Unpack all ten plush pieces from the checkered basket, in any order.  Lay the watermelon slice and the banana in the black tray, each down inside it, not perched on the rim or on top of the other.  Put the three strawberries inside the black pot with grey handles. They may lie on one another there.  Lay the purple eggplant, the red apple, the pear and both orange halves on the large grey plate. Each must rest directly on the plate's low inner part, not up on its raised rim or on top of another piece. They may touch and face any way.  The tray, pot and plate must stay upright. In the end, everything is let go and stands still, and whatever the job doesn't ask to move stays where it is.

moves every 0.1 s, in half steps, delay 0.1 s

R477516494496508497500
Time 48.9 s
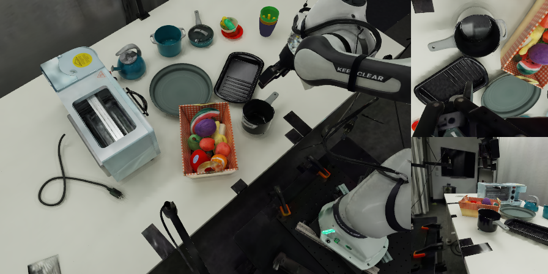C563 R549695391471595510422482440087e628604286

R455532487494516496500
R433548483487530493500
R419558483487540491500
R412562486484546490500
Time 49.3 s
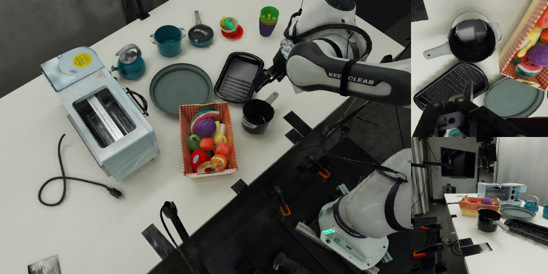C563 R543700388475597508415483450087e624603288

R412560491484550490500
R411556496486552489500
R410554499487554491500
R411554501487554488500
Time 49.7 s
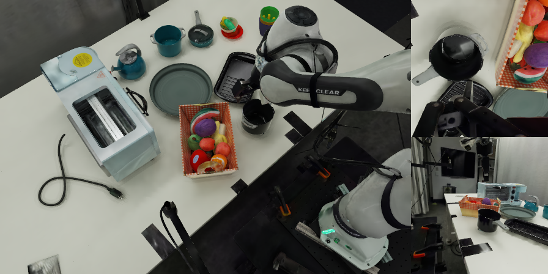C563 R530710383484599505404485477087e613601296

R414556503487554488500
R417556504489552488500
R418556506493552486500
R418558506495552485500
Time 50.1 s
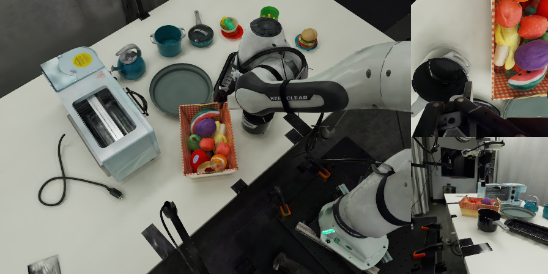C563 R521717380490599502401490500087e604601303

R415558505495552485500
R417554504495546487500
R425548507496538488500
R436542506497532490500
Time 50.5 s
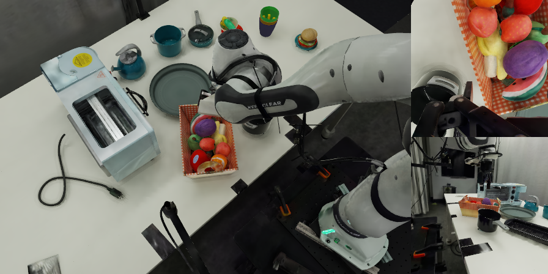C563 R510725378497600501403496524087e595602312

R454528507498522492500
R462520506499512494500
R466514504500506496500
R470512502
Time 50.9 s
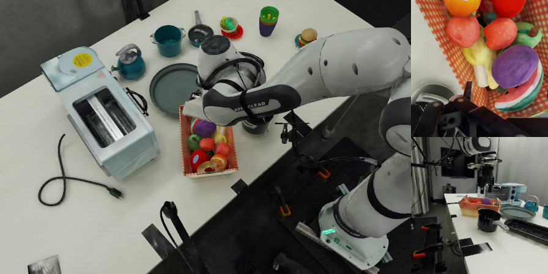C563 R504730378499600500405499532087e589604318

R471512501
R473512500
R474512502
R474512502
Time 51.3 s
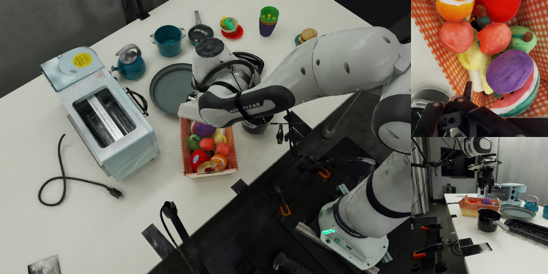C563 R502731377499600499405500532087e587605320

R475510504
R478508505
R481504507
R486502507
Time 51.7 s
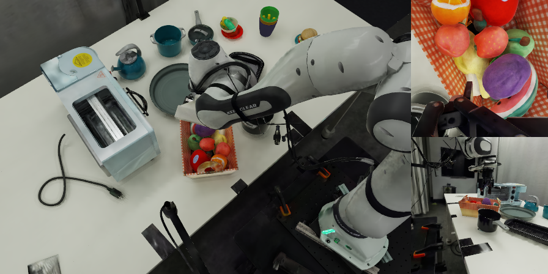C563 R501733377500600499405500532087e586606321

R486500507
R488500506
R488500506
R489500505
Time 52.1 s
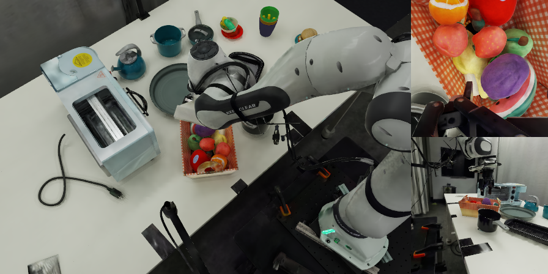C563 R500733377500600500405500532087e586606321

R493500504
R496500502
hold
hold
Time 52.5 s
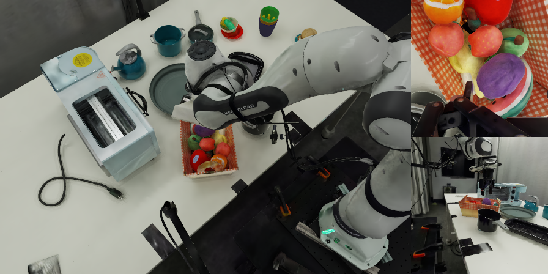C563 R499733378500600500405500533087e585607322

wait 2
R504524498
R504544500
R506558499
R506552499
R506546499
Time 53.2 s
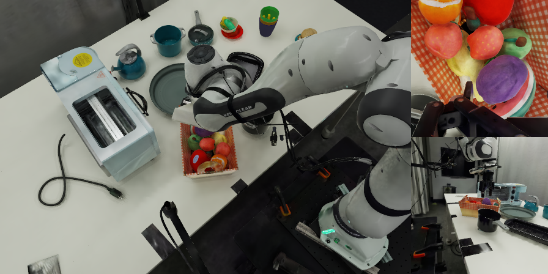C563 R499738377501600500405501532087e583608324

R506538499
R507532501
R507528501
R510526502
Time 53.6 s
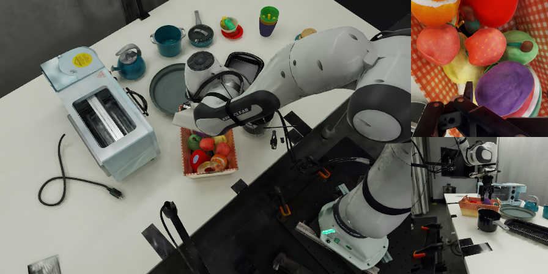C563 R498744377501600499405501532087e581610327

R510524502
R510524502
R510524502
R510520502
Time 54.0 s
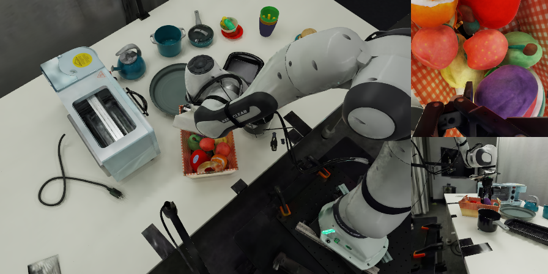C563 R498747377500600499405501532087e579611328

R511514504
R511508504
R511504504
R510502502
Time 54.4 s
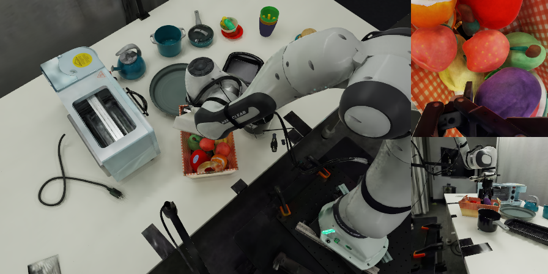C563 R498748377500600499405501532087e579611329

R510502502
R510500502
R509498500
R506496499
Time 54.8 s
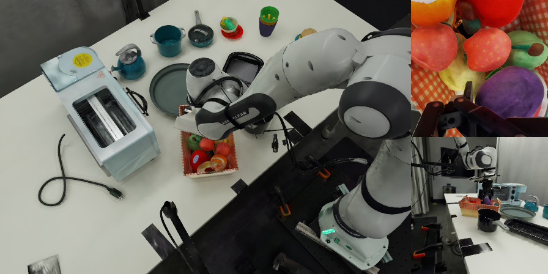C563 R499749377500600500405500533087e579611329

R504494500
R502494499
R502494499
R502494499
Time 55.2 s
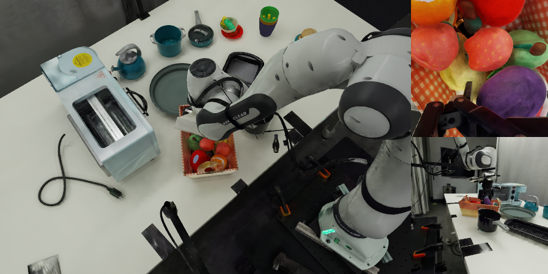C563 R499749377500600500405500533087e579611328

R504496498
hold
hold
hold
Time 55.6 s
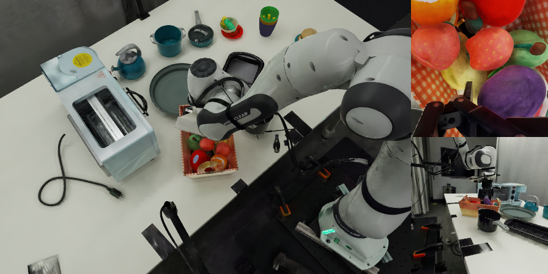C563 R500748377500600500405500533087e579611328

hold
hold
R498500501500502500460
R498500501500502500460
R498500501500502500460
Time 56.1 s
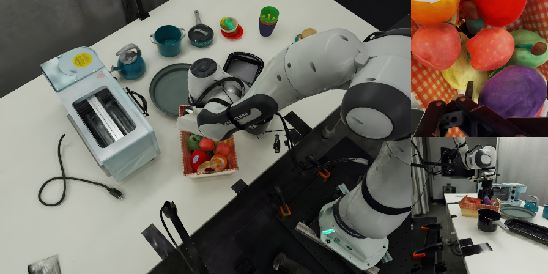C563 R500748377500600500405500533074e579611328

R498500501500502500460
R498500501500500500460
R498500501500500500460
R498500501500500500460
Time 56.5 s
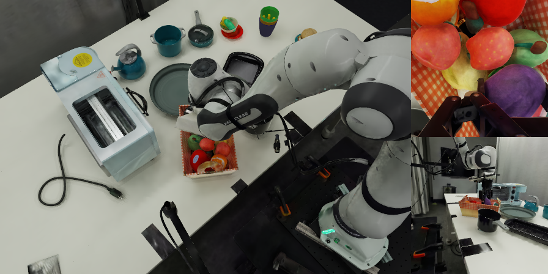C563 R500748377500600500406500533062e580610328

R498500501500500500460
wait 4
R500474500
R499448498
R500422500
R500404500
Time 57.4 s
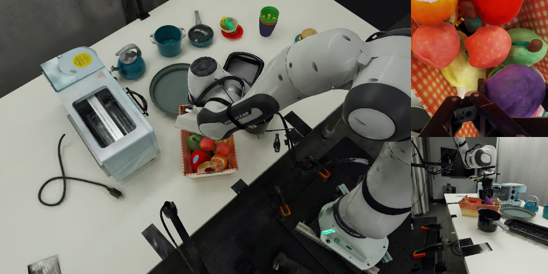C563 R499744378500600502406499533062e581609326

R497398504
R491400505495500498490
R481412516493498499490
R472424525491498500490
